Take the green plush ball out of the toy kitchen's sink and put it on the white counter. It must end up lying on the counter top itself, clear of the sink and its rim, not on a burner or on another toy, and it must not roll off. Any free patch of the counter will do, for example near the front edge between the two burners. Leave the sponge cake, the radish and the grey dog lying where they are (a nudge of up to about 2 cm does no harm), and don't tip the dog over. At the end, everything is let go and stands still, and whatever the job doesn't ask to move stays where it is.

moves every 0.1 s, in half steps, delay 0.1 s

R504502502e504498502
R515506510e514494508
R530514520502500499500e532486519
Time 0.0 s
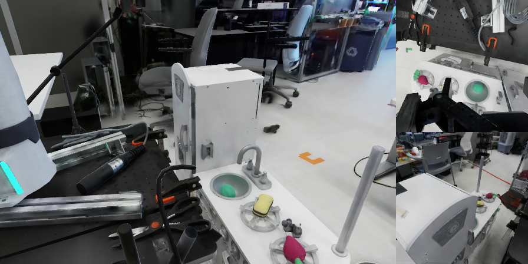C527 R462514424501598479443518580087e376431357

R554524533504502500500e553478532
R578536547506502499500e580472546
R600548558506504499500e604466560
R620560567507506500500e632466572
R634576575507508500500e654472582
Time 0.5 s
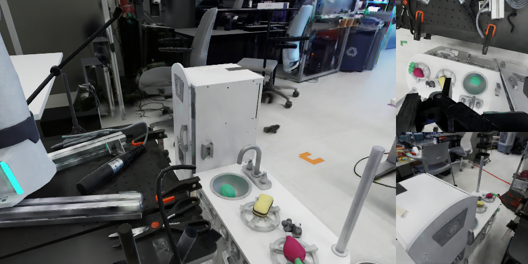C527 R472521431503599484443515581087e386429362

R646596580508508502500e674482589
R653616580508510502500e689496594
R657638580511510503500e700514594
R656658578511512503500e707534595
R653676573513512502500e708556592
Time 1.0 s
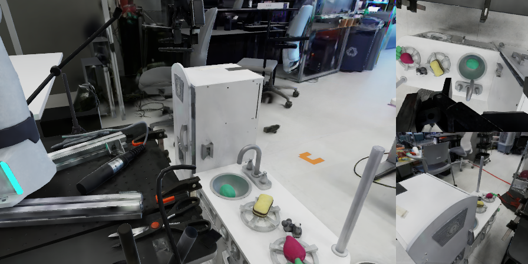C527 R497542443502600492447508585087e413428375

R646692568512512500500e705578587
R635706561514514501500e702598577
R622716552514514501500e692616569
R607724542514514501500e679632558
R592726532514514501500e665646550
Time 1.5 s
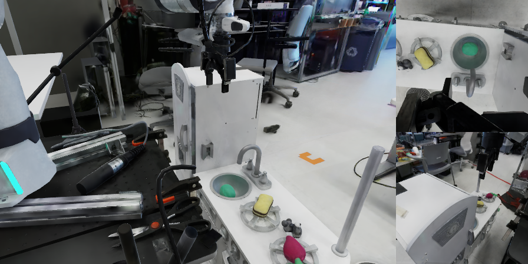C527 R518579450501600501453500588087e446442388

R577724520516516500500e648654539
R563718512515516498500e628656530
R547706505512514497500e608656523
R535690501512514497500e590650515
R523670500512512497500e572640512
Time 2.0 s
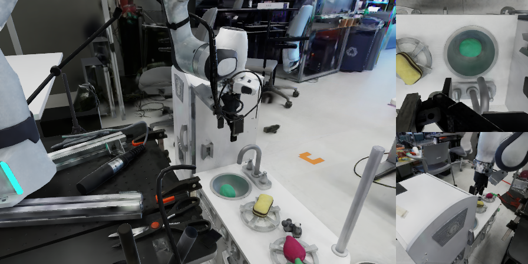C527 R524619450500600509461491592087e469466393

R517648497510510497500e555624507
R514622496509508495500e541606504
R513592499507508496500e529584502
R515560503505506497500e519558501
R519530505502504496500e510534501
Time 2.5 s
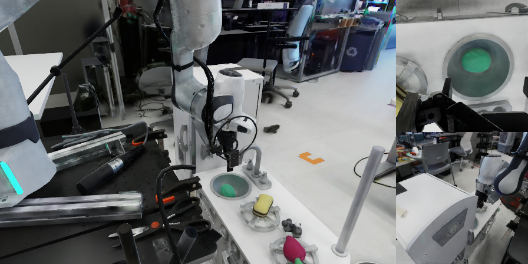C527 R523642448500599515466486593087e477484394

R520512507
R520502507
R517500506
R516500504
R514502504
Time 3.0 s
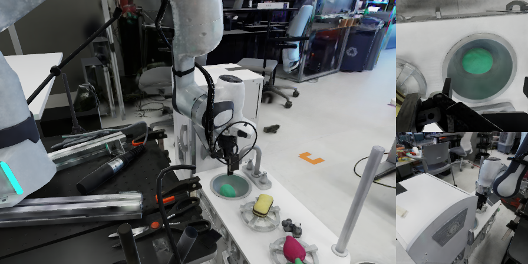C527 R524643448501599515466486593087e478487394

R511502503
R507504500
R504504500
hold
hold
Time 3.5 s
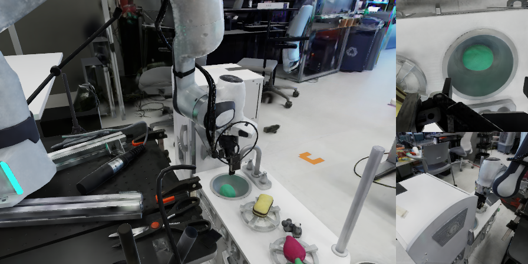C527 R525643449502599515467486593087e478488394

hold
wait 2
R502518508499500498494
R504536514496500498494
R507564524493500495500
R508584530490500494500
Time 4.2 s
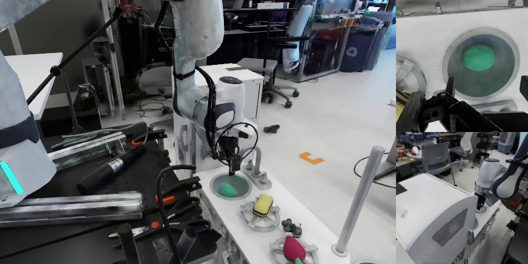C527 R526646449503599514467488593081e477491397

R510588533491500492500
R514594531491500492500
R518598527491500492500
R520596523491502492500
R522594517493502495500
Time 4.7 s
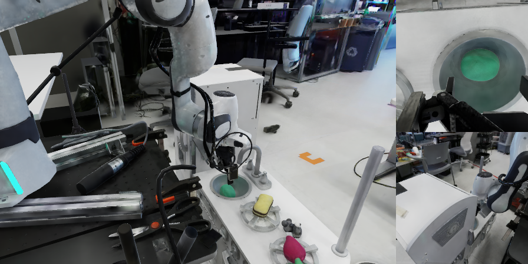C527 R526662454507599507465496594081e475505406

R520586514496502498500
R518574511
R516562504
R515548503
R513540502
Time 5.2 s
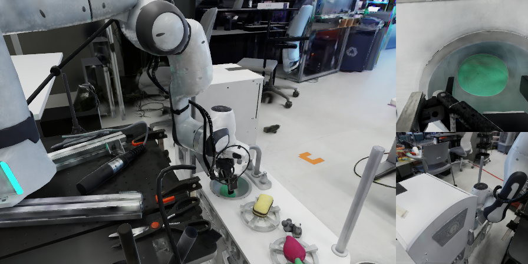C527 R528675456510599506465498593081e472519409

R510532501
R505528501
R505526501
R503526501
R501522502
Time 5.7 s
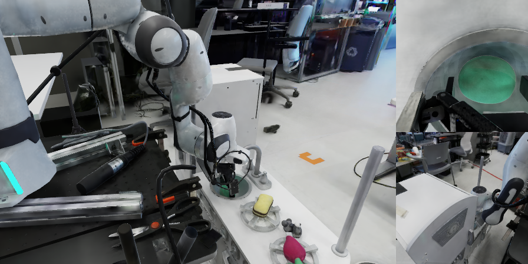C527 R529679456510599506465498594081e471525409

R501518502
R499516503
R498512501
R498508501
R497506499499502505460
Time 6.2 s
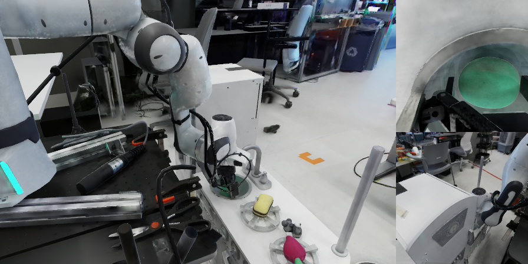C527 R530681457511599506465498594080e471528408

R496504500499502505460
R496504500499502505460
R496502500499502505460
R496504500499500503460
R496504500499500503460
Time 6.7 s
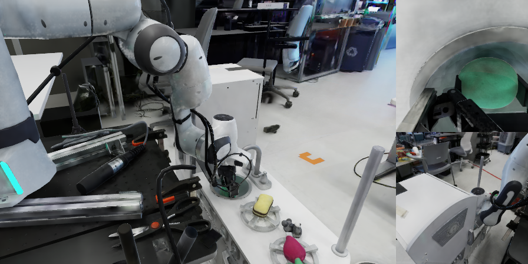C527 R530681457509599505466498594063e471528408

R496504500500500500460
R497502499
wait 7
R497478499
R495458496
R491420489
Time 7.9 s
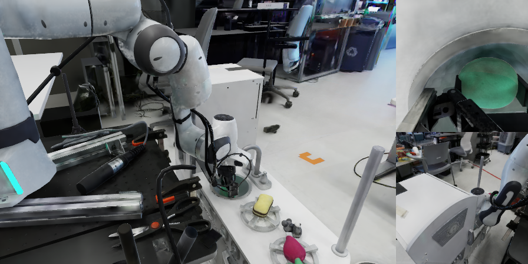C527 R529681457509599505466498594063e471525409

R490386478499504503490
R486362452497512506490
R483350431495520512490
R479368408496524514490
R473388393497528515490
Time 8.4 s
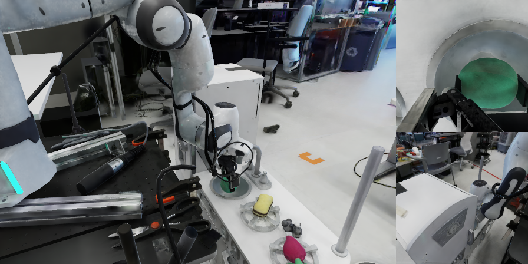C527 R530666453508600505471498596063e474512408

R467414399497526515490
R465438400497526515490
R465454403499526514490
R467464415499524514490
R473484430500520512490
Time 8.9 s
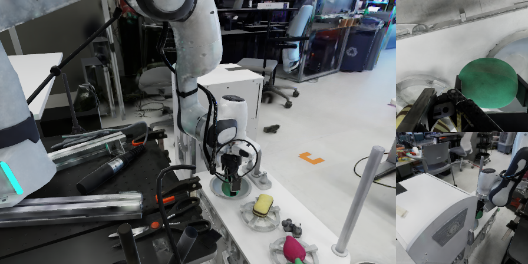C527 R528659434501600502485499599063e478499400

R478496446501518509490
R481504460502514508490
R486506471501512506490
R491508480503510505490
R491510489502508503490
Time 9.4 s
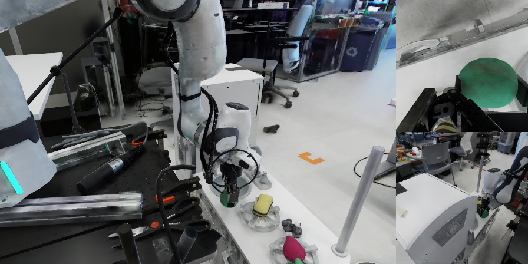C527 R526662425497600501492499600063e480499396

R496510498504506502490
R499510503503506501490
R504512507
R508512507
R508514507
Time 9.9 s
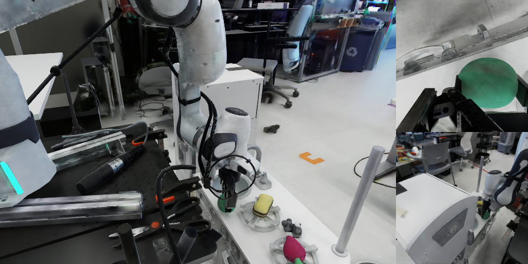C527 R524665423496600500493499600063e480502395

R509508508
R511502507
R511498507
R511494507
R509494508
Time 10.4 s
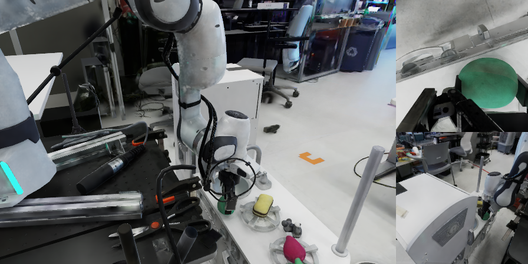C527 R524667423496600500493499600063e480503395

R508494507
R507494505
R505496504
hold
hold
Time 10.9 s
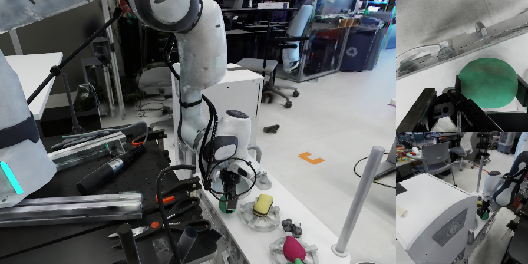C527 R525666424496600502495498600063e480503394

hold
hold
hold
R499498498500498500524
R499498498500498500524
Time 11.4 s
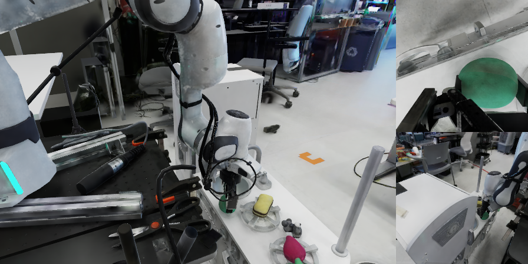C527 R525666424496600502495498600065e481503394

R499498498500498500525
R499498498500498500519
R499498498500498500510
hold
hold
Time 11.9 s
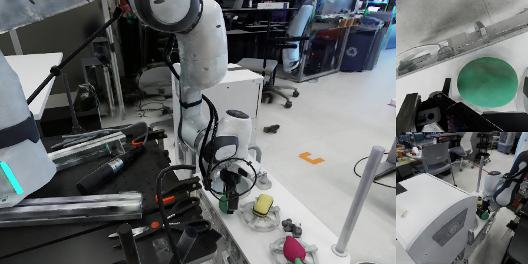C527 R525666424497600502494498600087e481502394

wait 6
R499466498
R501434497
R500388496
R498348492
R490344487
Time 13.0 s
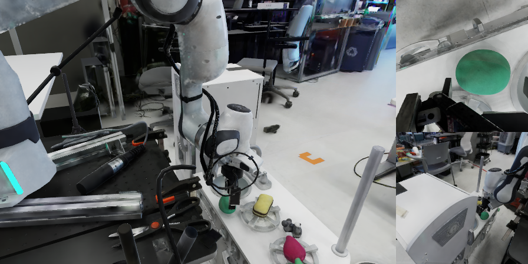C527 R528657425499600504494496600087e480495393

R481354483497500506500
R474400483495500507500
R472442484497500506500
R474476487496500505500
R478494490496500505500
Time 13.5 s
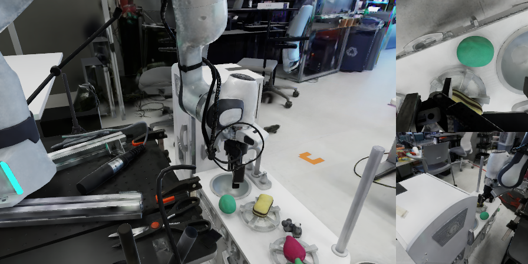C527 R527639424498600503494497600087e477479390

R484498493
R493496495
R495494496
R498494497
R499494498
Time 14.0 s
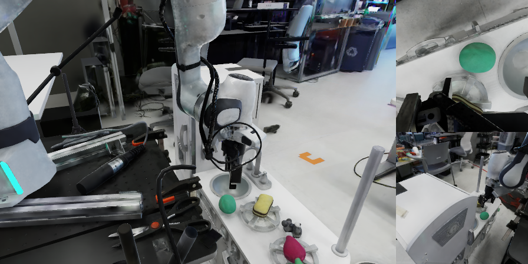C527 R525639423496600502494497600087e476478390

R499496498
hold
hold
hold
hold
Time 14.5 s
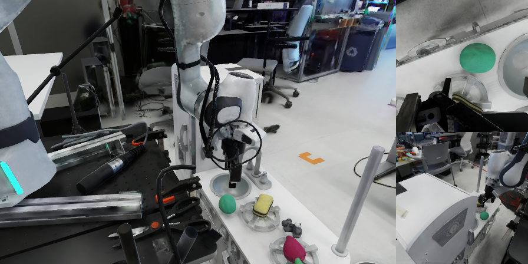C527 R525638423496600502494498600087e476478390

hold
hold
hold
hold
hold
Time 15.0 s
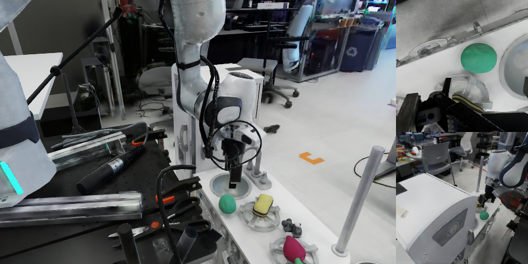C527 R525638423496600501494498600087e476478390

hold
hold
hold
hold
hold
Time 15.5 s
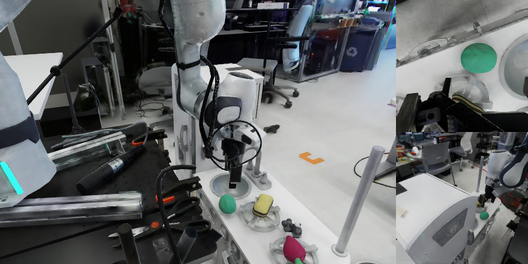C527 R525638423496600501494498600087e476478390

hold
hold
hold
hold
hold
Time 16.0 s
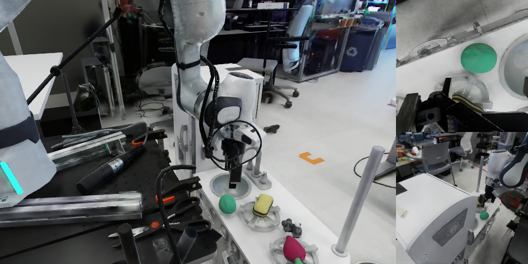C527 R525638423496600501494498600087e476478390

done
